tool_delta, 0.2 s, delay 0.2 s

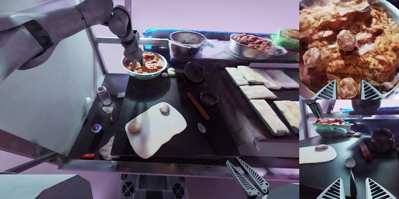R 352 524 90, -30 22 93, 95 0 31, 35. L -74 421 664, 12 87 47, 97 0 -24, 37. Base. Head 0 50. Camera 580, 0 77 64, 100 0 0

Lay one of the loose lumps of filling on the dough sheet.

R500500500500500500501 L495499519500496499515 B500500500
